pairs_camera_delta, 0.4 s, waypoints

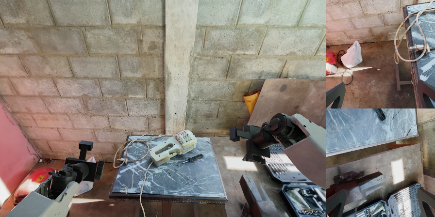R 322 156 633, -14 50 85, 22 -82 52, 90. L -299 229 662, -8 8 99, 99 15 6, 89. Base. Camera 708, -1 -82 -58

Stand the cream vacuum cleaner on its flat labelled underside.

R: position x=+0 y=+0 z=+0 rotation rx=+0.1 ry=+0.0 rz=+0.0 grip=-1 | L: position x=+0 y=+0 z=+0 rotation rx=+0.2 ry=+0.3 rz=-0.1 grip=-1 | base forward=+20 left=-1 turn_left=+0.0
